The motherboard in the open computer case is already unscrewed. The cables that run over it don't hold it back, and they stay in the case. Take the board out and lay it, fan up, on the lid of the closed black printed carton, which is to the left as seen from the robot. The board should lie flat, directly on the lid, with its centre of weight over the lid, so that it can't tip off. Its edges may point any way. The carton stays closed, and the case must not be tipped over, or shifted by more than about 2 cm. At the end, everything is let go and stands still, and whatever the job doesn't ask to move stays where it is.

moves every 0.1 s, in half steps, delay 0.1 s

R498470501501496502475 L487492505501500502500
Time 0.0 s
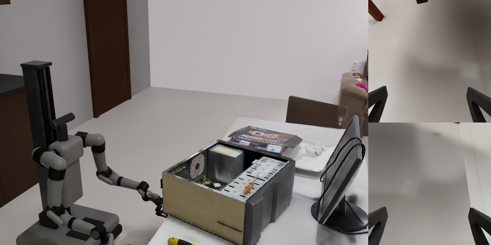C520 R425849642560569460464479409089e322792695 L478849775572568486462522410089e367793807

R494444502504492505475 L471490514502500506500
R494424502504490505486 L463488519501498508500
R494426500502490506500 L458498525503498512500
R493426499502490506500 L460496523502498510500
R497448497501494504500 L473496518502500506500e476508505
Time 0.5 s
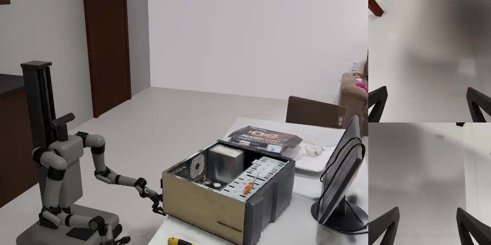C520 R423836643559573466471480406062e319791690 L473844777570570486462520410089e363794811

R497444497501494502500 L471496518503500507500
R493438505504490505500 L464496517502498510500
R492426501504490505500 L462490513501500508500
R499442496501494504500 L472496516502500506500
R499444498501492504500 L468498517503500507500
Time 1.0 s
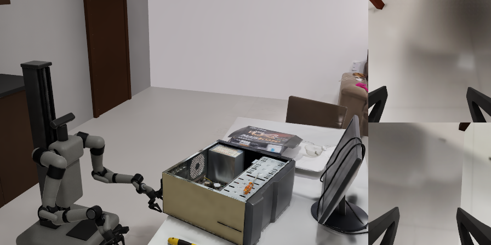C520 R422821642558576471477481404062e318786683 L466840780567573488462520410089e358795813

R495438504504490505500 L464496517502498510500
R494424500502490506500 L462490518502500510500
R499438498501494502500 L471496514501500508500
R498442501501492502500 L471496514501500508500
R493438505504490505500 L465494516501500508500
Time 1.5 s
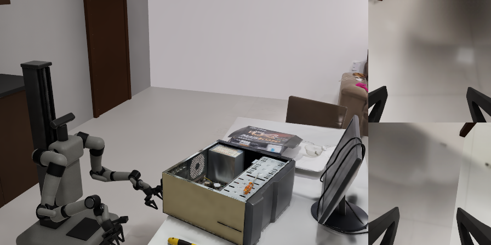C520 R421806642557578476484482403062e319780676 L460837783563577489461519410089e354796816

R494422500502490506500 L462488518501500508500
R500434496501494502500 L468498513501500508500
R498442501501492504500 L470498512501500508500
R493440505505490507500 L465494514502500510500
R494422502502490506500 L462488518502500510500
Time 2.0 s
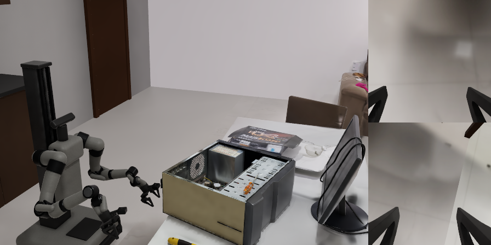C520 R419792643554582483492485401062e320770668 L452834786558581490461517410089e350796818

R499436498500494500500 L470494512500500506500
R496440495499494503500 L470496512500500506500
R491440499503492507500 L463494515500500511500
R493420492500492506500 L462488518502500510500
R495440487 L472494511502500506500
